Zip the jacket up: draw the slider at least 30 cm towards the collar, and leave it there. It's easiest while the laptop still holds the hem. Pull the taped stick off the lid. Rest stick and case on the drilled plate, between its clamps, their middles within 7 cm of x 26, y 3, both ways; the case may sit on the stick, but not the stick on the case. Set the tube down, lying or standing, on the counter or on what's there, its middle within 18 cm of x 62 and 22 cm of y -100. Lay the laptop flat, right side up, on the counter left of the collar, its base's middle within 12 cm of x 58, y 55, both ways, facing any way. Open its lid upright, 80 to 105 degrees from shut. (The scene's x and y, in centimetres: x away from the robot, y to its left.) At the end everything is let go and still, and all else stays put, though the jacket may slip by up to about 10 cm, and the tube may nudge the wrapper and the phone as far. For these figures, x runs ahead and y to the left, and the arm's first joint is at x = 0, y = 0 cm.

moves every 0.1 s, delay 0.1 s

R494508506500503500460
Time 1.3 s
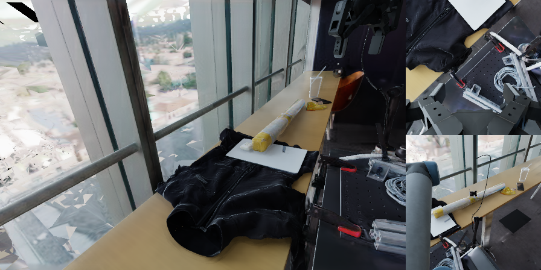C524 R584513368498600501597502523085

R488517511500507500460
R477533521499513500460
R471543526499517499465
R465552532499520499481
R464554532499521499491
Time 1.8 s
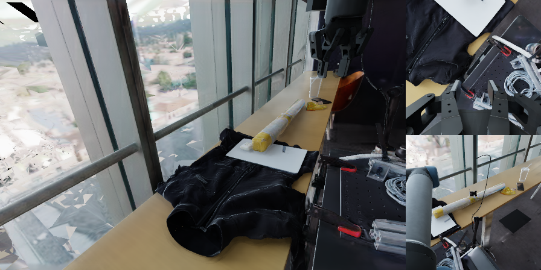C524 R574526378498600502600502503032

R463556533498522499500
R463557532498522499500
R463557533499522499500
R463556533499522499500
R463555534499522499500
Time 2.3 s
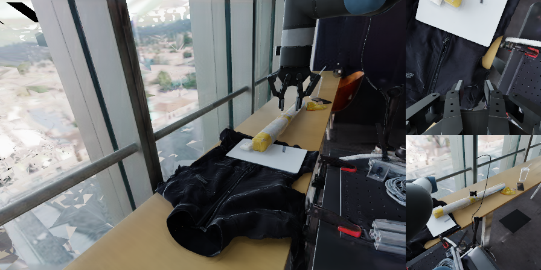C524 R556551394499600501595501468033

R463555533499521499500
R465558531499518500500
R468561529499516500500
R474564524499511500500
R478565520499507499500
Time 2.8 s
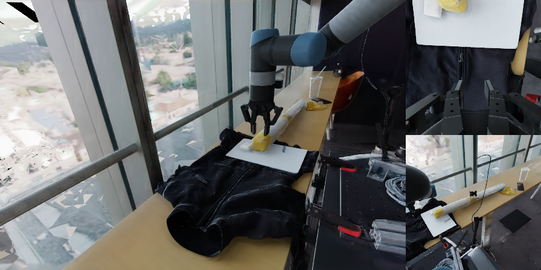C524 R541577409499600500582501443033

R486553513
R490540509
R496519503
R499509500
R501502498
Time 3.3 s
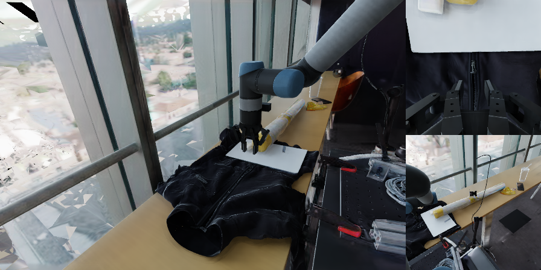C524 R536592413500600500581500441033

R501502498
R501502498
R501502498
R501501498
R501501499
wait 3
R500512501
R499523504
R499538504
R499544504
R500537502
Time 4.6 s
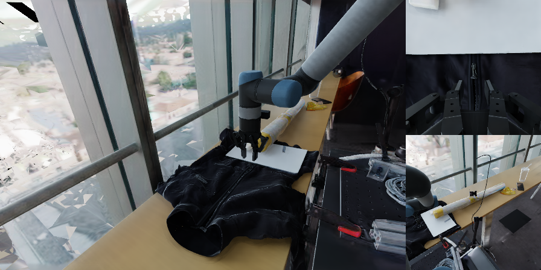C524 R536604414500600499581500441033

R500525502
R500510501501499500467
R500505501501499500467
R500500501500500500470
R500500502500500500485
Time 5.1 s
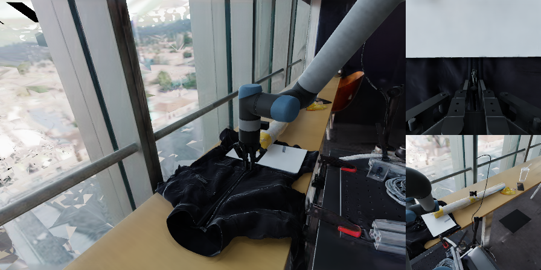C524 R536610414500600500581500442013

R500500502500500500488
R500500502500500501488
R500500501500500501488
hold
hold
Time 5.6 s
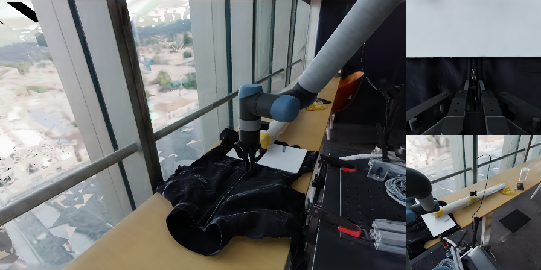C524 R536611414500600500582500442012

hold
R495499494
R490499486
R485498479
R483498477
R479497470
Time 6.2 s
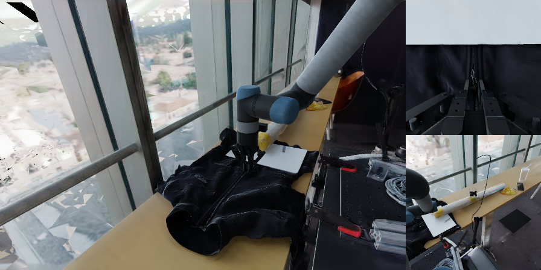C524 R532611408500600500581500442012

R474497464
R471496459
R471496459
R471496459
R471496459
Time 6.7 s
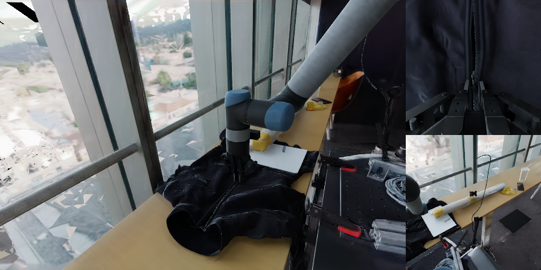C524 R520610391500600500581500442012

R471497459
R471498459
R471498459
R471498459
R471498459
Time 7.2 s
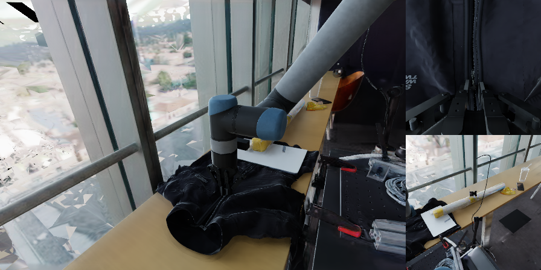C524 R507609373499600500581500442012

R471498459
R471498458
R471498458
R475499465
R480499471
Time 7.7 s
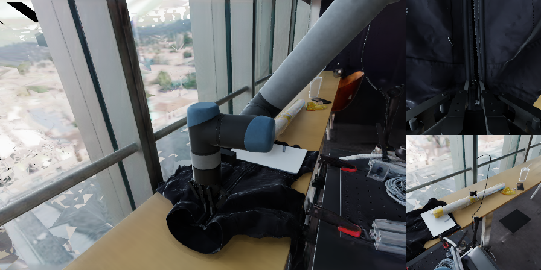C524 R495608355499600500581500442012

R484499477
R485499478
R491499486500500499520
R495500493500500499520
R499500498500500500520
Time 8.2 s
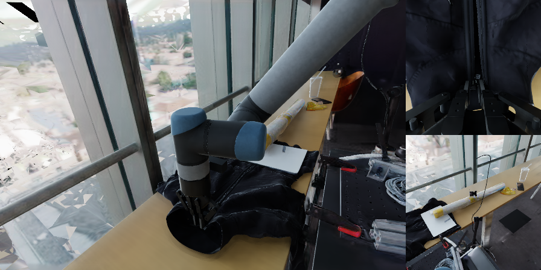C524 R490608348500600500581500442023

R499500498500500500510
R500500498
R499499498
hold
hold
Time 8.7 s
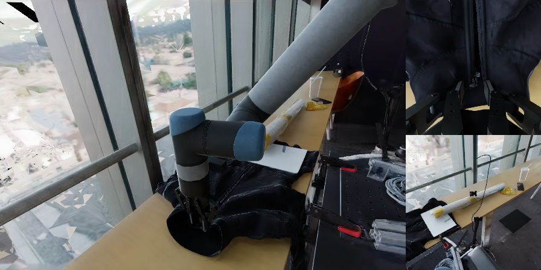C524 R489608348500600500581500442032

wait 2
R501489501
R502478502
R505454509499498500500
R508438515499496500500
R516443537498487501540
R523459553498479501540
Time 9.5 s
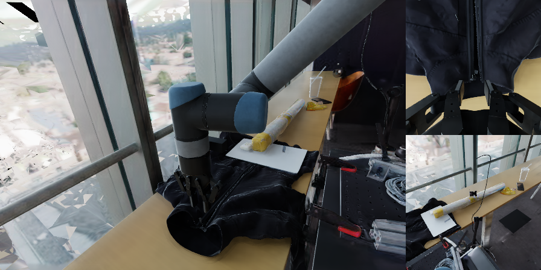C524 R492589352501600499585499447034

R529481568497472500539
R531491570496470500525
R532498572496469500513
R531497572496469500500
R531497572496470500500
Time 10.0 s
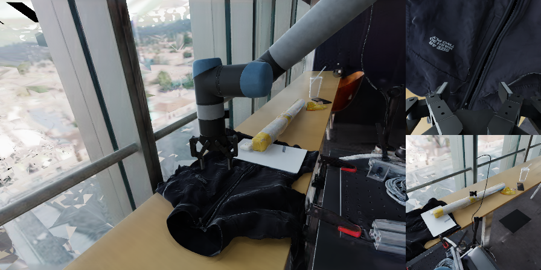C524 R506585384503600493600497492072

R531498572496470500500
R532499572496469500500
R532499572496469499500
R532500572496469499500
R532501572496470499500
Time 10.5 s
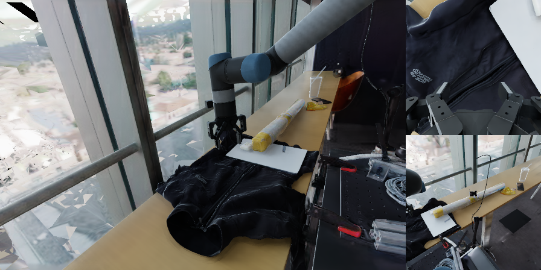C524 R520584417508599489592497540072

R533502571496471500500
R533504571496472500500
R534510568497479500500
R534516566498485499500
R528517550499493499500
